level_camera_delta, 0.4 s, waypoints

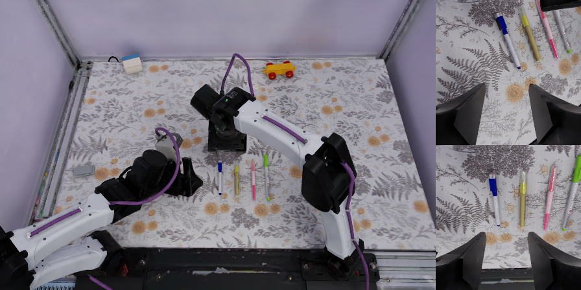R 3 844 464, 1 96 29, 100 0 -4, 49. L -100 865 390, 55 59 59, 83 -40 -38, 49. Camera 978, -2 87 50, 100 3 0

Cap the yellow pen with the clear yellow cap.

R500500500499500500501 L500500500500500500501
